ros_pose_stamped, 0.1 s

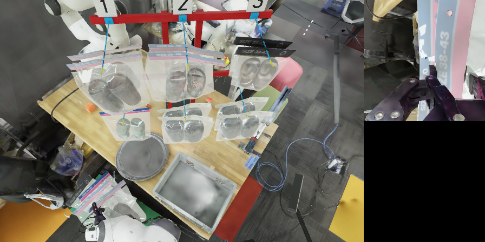R 537 555 27, 82 31 -48, -33 -43 -84, 41. Camera 190 140 1439, 49 -12 -86, -22 -98 1
pose: {position: {x: 0.5371, y: 0.5550, z: 0.0267}, orientation: {x: -0.769, y: 0.385, z: -0.349, w: 0.373}}
gripper: {position: 0.0406}

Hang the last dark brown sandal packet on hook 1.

pose: {position: {x: 0.5328, y: 0.5523, z: 0.0575}, orientation: {x: -0.768, y: 0.385, z: -0.350, w: 0.373}}
gripper: {position: 0.0003}
